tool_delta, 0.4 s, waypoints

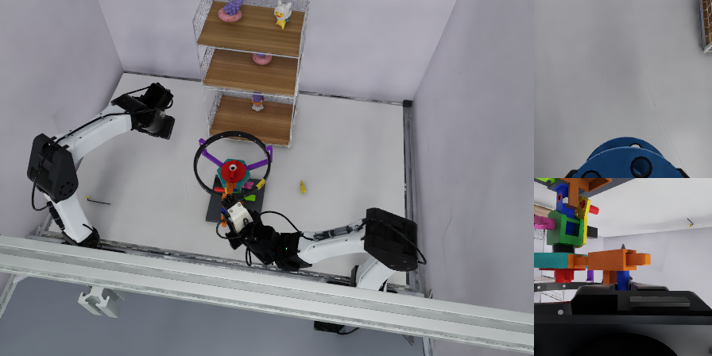R -101 1008 531, -62 26 74, -75 5 -66, 13. L -323 1022 836, -2 85 53, 96 16 -22, 51. Camera 1202, 1 84 54, 100 -1 0

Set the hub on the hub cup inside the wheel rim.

R500500500500500499487 L527543437483514502459
